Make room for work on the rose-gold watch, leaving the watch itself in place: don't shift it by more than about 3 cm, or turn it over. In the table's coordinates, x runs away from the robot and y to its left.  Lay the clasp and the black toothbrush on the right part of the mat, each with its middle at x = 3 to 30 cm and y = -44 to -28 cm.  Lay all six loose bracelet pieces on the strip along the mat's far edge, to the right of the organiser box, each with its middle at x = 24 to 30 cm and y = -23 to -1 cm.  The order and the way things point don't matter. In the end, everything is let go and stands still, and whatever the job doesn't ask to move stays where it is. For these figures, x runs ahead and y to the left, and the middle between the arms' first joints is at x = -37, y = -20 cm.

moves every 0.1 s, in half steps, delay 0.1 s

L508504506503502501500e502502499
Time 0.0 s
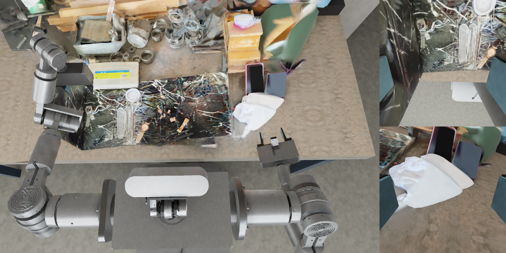C571 R596770334498537593595471513082e606746204 L397728367499600500600501501083e382703330

L532514515507514502500e509508501
L560526529516526503500e513514500
L592538535520536504500e519522500
L621550529523546501500e525526500
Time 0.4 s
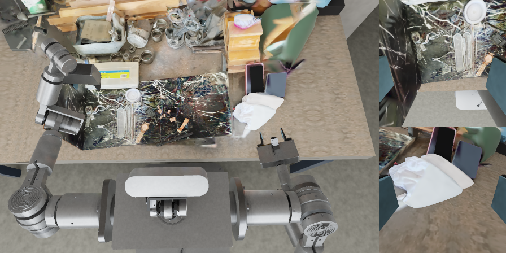C571 R596770334498537593595471513082e606746204 L406732372498599510599503490083e383705330

L649560516525556498500e527532497
L666566493522562495500e530532496
L678570464518564492500e532534496
L675568436513564489500e532534494
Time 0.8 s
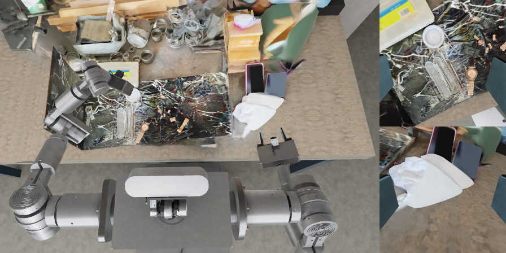C571 R596770334498537593595471513082e606746204 L439745375510596527587505451083e388711329

L661562413508562487500e531532492
L633552405504552488500e527528491
L598540415501540491500e521520493
L557522443498526494500e513512496
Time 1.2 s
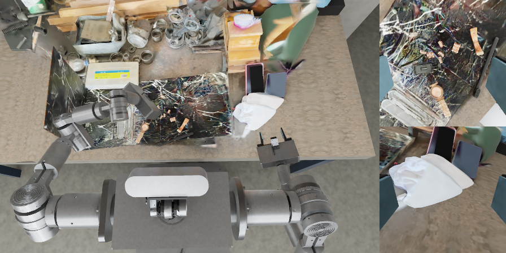C571 R596770334498537593595471513082e606746204 L470757359530592525561502421083e393717328

L520508477499510498500e506506498
L506502492
L503500495
L503500495
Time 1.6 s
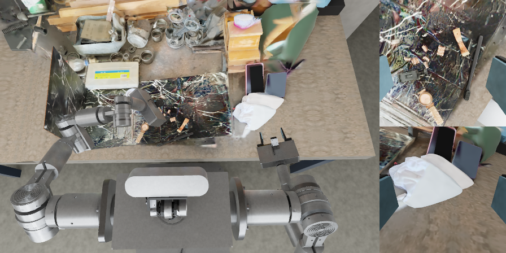C571 R596770334498537593595471513082e606746204 L475758355534591523555501416083e395719327

L503500495
L501500496
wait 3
L503504501e502504499
L510512505501496496500e506516494
L521524512502490493500e510530486
L527538516501486491500e518544477
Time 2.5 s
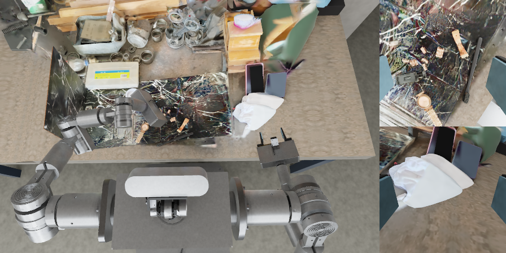C571 R596770334498537593595471513082e606746204 L477760356536590525556500417083e396722326

L532546519503486489500e522554470
L537556517504484488500e525564460
L537562515506480487500e528568453
L534564512509480489500e528568444
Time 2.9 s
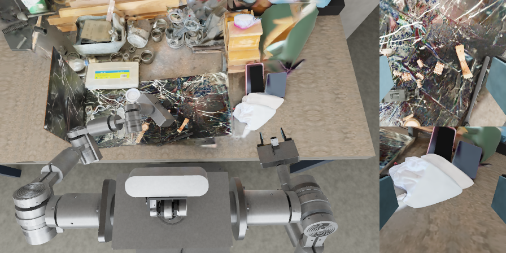C571 R596770334498537593595471513082e606746204 L484770361540586533566499425083e401733319

L533568504507482489500e532568437
L532568496507484489500e532566432
L530566488508484491500e533560428
L527560480509486495500e533552428
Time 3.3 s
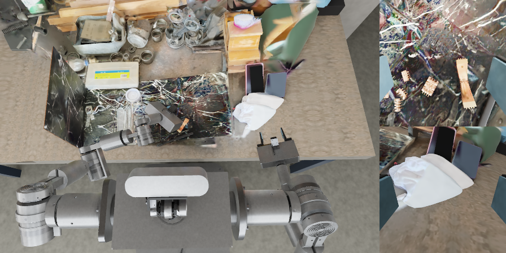C571 R596770334498537593595471513082e606746204 L491784362541580545575498434083e407747305

L526554477509488495500e531544429
L521548474507492496500e526538432
L518540471506494498500e523528442
L516530473504496499500e520522451
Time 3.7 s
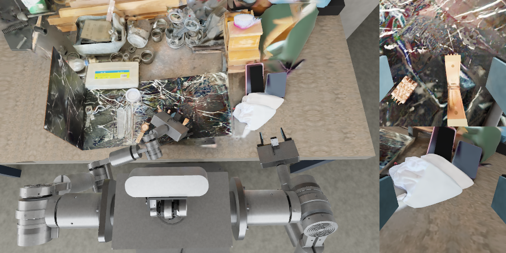C571 R596770334498537593595471513082e606746204 L496794358540575553580500440083e413756291

L513520481504498499500e513514464
L508512487e508508479
L503506495e502502493
hold
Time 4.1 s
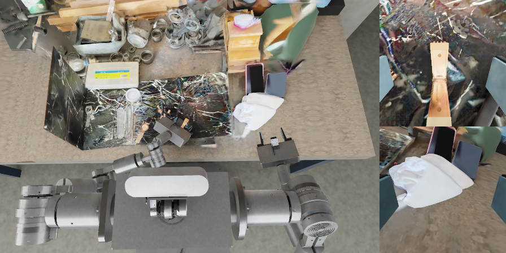C571 R596770334498537593595471513082e606746204 L498798354540573556581501441083e415759285

hold
hold
hold
L500500500500500500460
L500500500500500500460
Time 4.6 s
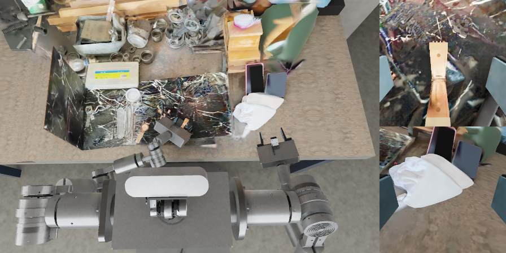C571 R596770334498537593595471513082e606746204 L498798354540573556581501441075e415759284

L500500500500500500469
L500500500500500500487
L500500500500500500494
hold
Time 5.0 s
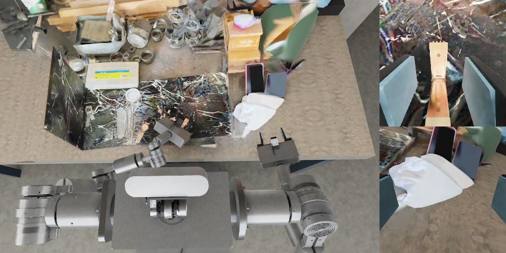C571 R596770334498537593595471513082e606746204 L498798354540573556581501441039e415759284

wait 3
L500502500
L501504502
L501504502e520506472
L501504502e524508465
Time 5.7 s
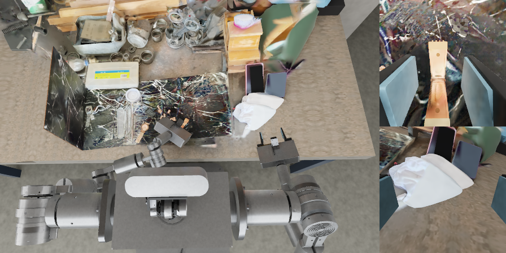C571 R596770334498537593595471513082e606746204 L498798355539573556581501441038e416759284

L502506499
L501504502
L501504502
L501504502e511502484
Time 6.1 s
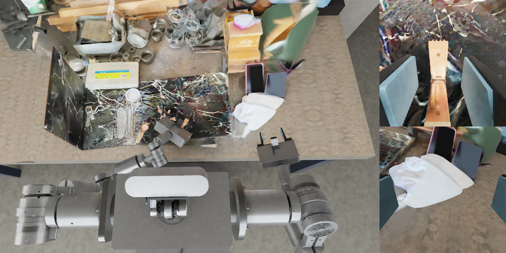C571 R596770334498537593595471513082e606746204 L498799355540573555581501441038e419760280

L501504502e513502483
L503506501
L501504502
L501504502
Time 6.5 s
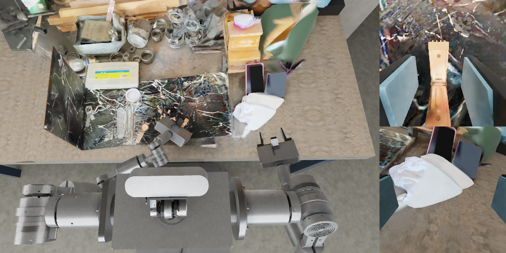C571 R596770334498537593595471513082e606746204 L499800355540573556581501441038e420760278

L501504502
L501504502
L501504502
L501504502
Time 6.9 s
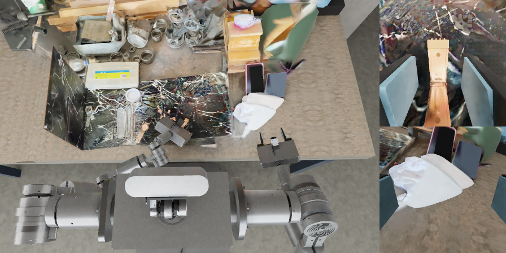C571 R596770334498537593595471513082e606746204 L499801356540573555581501441038e420760278

L500504500
L500500500
hold
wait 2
L500502500500500500470
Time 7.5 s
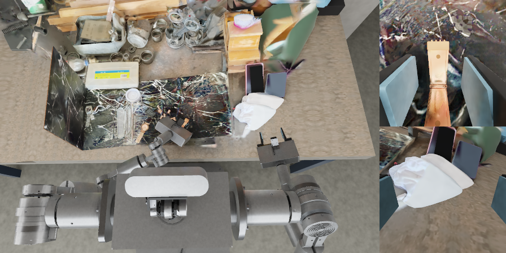C571 R596770334498537593595471513082e606746204 L499801356540573556581501441038e420760278

L500502500500500500470
L500500500500500500485
L500500500500500500494
L500486500500506500494
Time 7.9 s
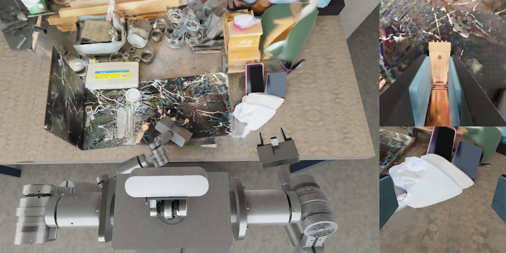C571 R596770334498537593595471513082e606746204 L499801356540573556581500441014e420760279

L500472500500510500495
L518448511500518500490
L535432522500526500490
L546426535502530499490
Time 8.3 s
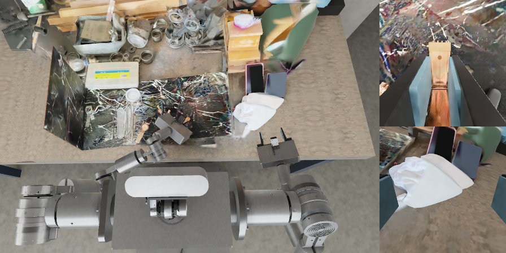C571 R596770334498537593595471513082e606746204 L501794357545574550574500433014e420758285

L551432538502530499490
L530460526502516499490e515472539
L506486511
hold
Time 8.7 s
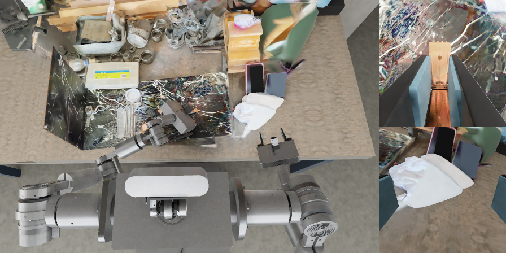C571 R596770334498537593595471513082e606746204 L509782363553572544562501422014e422751297

hold
hold
L506504500e501500502
L520516502500508500490e503492509
L534530506500516500490e507484521
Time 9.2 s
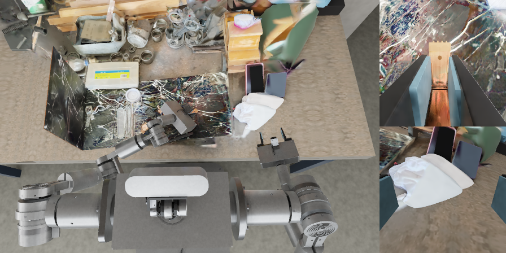C571 R596770334498537593595471513082e606746204 L510784363553573542562501421014e422750297

L538538513501518502490e510474530
L534540518501516502490e511470534
L528538522500512500490e511468532
L517534526500508500490e510468530
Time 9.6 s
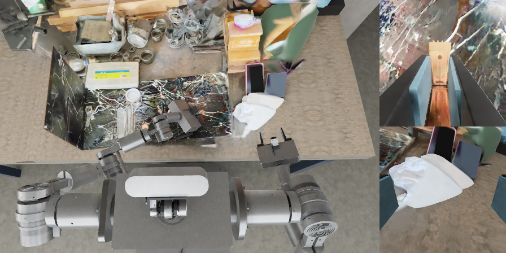C571 R596770334498537593595471513082e606746204 L518792366558573535551501414014e424745303

L508524525500506500490e508474523
L502514518e506484513
L501504508e502494506
hold
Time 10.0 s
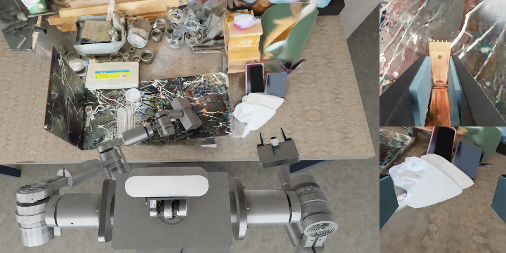C571 R596770334498537593595471513082e606746204 L520797370559573533548501412014e426740307

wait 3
L500502500
L500504500
L500506500
L500504500
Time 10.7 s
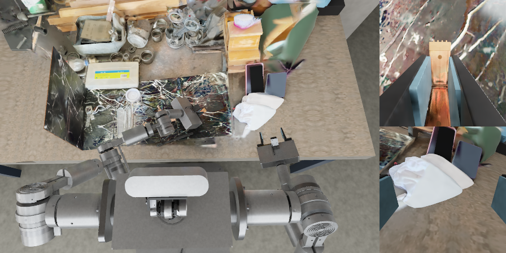C571 R596770334498537593595471513082e606746204 L520797370559573533548501412014e426740307

L500504500e508508487
L500504500e510508486
L501506497
L502504499
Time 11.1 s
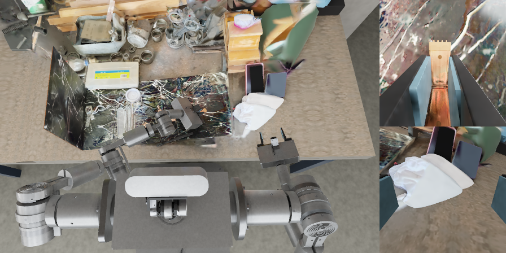C571 R596770334498537593595471513082e606746204 L520798370560573533548500412014e427741306

L500502500
L500502500
L500506500
hold
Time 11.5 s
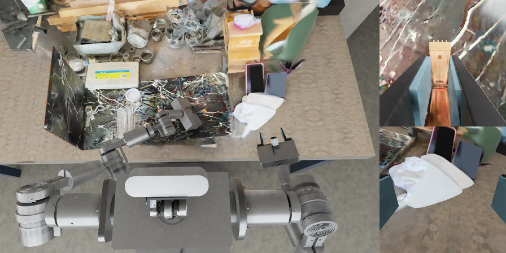C571 R596770334498537593595471513082e606746204 L520799370560573533548500412014e428741305

L499502498
L500504500
hold
L500504500
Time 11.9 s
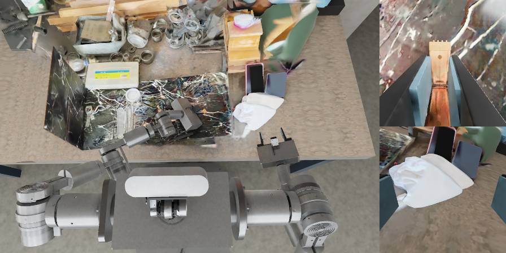C571 R596770334498537593595471513082e606746204 L520799370560573533548500412014e428741305

L500504500
L500500500
hold
hold
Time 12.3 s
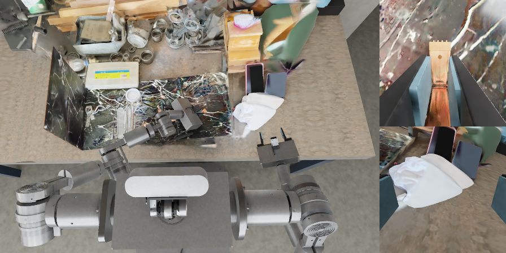C571 R596770334498537593595471513082e606746204 L520799370560573533548500412014e428741305

hold
L500500500500500500514
L500500500500500500512
L500478500500500500505
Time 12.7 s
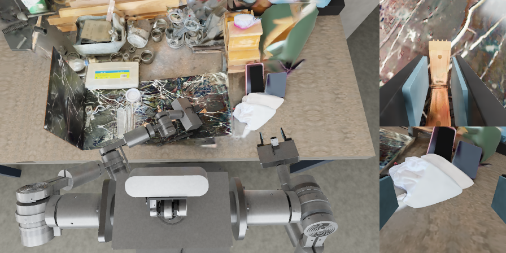C571 R596770334498537593595471513082e606746204 L520799370560573533548500412023e428741305

L500458500
L484440482500504500517
L463430464500510500517
L448434452501512497506
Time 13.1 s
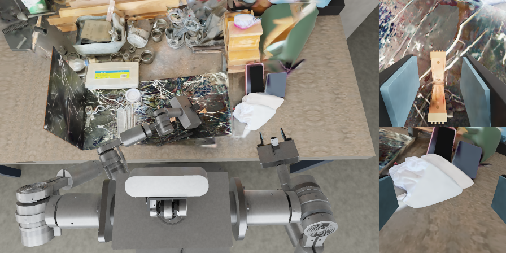C571 R596770334498537593595471513082e606746204 L518789367561573532546500411039e424742306

L442438446502512499500
L467468469
L494490494e501508489
Le509506491
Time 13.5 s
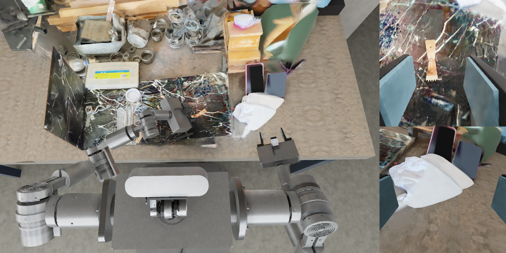C571 R596770334498537593595471513082e606746204 L509780359562573528540501408042e413746306

hold
hold
hold
L486514490e487514487
L451544459499504498500e454542456
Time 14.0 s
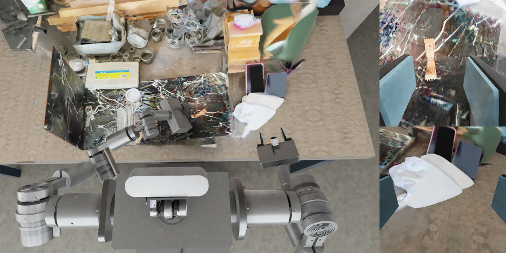C571 R596770334498537593595471513082e606746204 L509780358563573528540501408042e412748303

L413576422497508499500e420568417
L394584396498510501500e403570393
L401566394499510503500e408552396
L433540425499506503500e438528428
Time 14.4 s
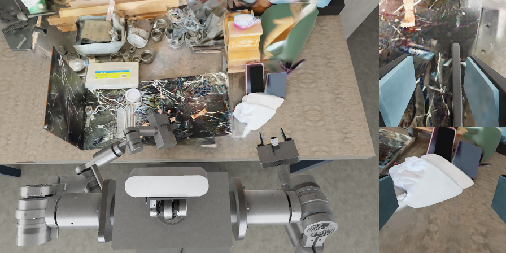C571 R596770334498537593595471513082e606746204 L492793341565572524534500406042e399759288

L473516469e475510470
L494508494
hold
hold
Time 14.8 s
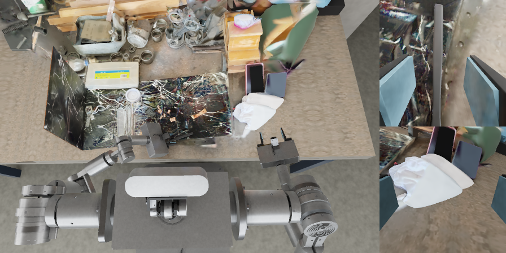C571 R596770334498537593595471513082e606746204 L485797335564574522532500405042e391762280

hold
L500500500500500500490
L501502502500500500490
L501504502500500500495
L501504502e526510477
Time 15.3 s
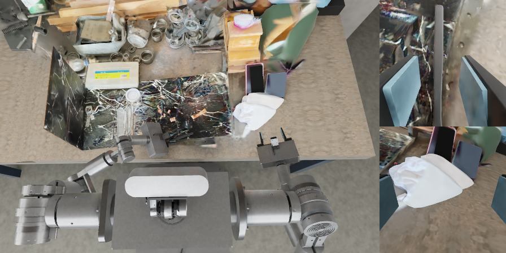C571 R596770334498537593595471513082e606746204 L485797335564573522532500405033e392762280

L501506502e531510473
L504504501
L503504501
L503504501
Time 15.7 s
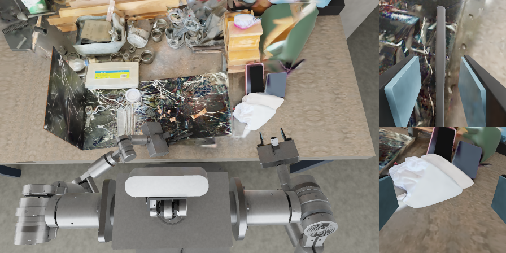C571 R596770334498537593595471513082e606746204 L486798336565573522532501405033e396763277

L501504504e517504488
L501504504e520504485
L504504501
L503504501
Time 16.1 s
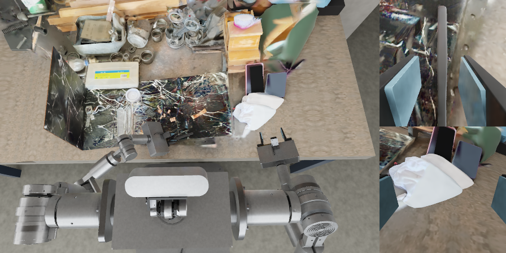C571 R596770334498537593595471513082e606746204 L486799336565573523532501405033e398764275

L501504502
hold
L501504502
L500506500
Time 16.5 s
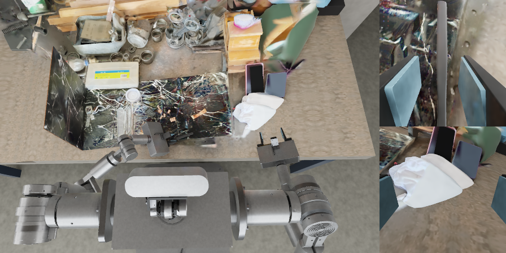C571 R596770334498537593595471513082e606746204 L486800336564573522532501405033e398764275

hold
L500504500e510502492
L501504502e510502492
hold
